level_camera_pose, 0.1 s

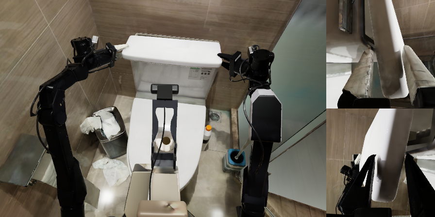R 246 577 633, -69 20 69, 29 96 0, 35. L -158 580 685, 75 17 64, 28 -96 -7, 35. Camera 864, 1 83 55, 100 -1 0
R562644408431520569529596500035 L461645421575517564528404493035

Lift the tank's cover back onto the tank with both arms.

R559635408429520568534594508000 L461633422576509565522403488000
